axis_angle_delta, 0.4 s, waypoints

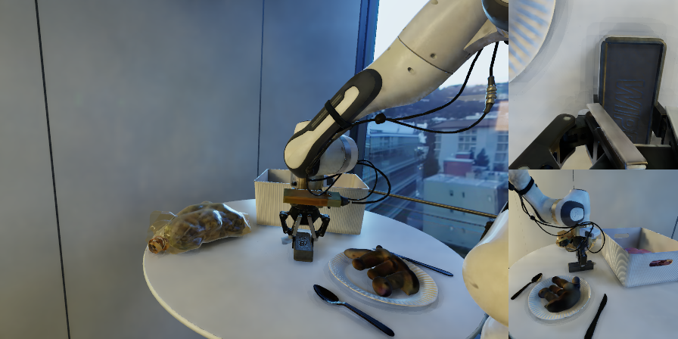R 447 -88 17, 0 0 -100, 77 64 0, 47. Camera 36 476 338, 73 -66 -15, -67 -75 3

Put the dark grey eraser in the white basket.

position: -0.4 0.1 2.7; rotation: -0.19 0.42 -0.89 0.5; gripper: 0.7
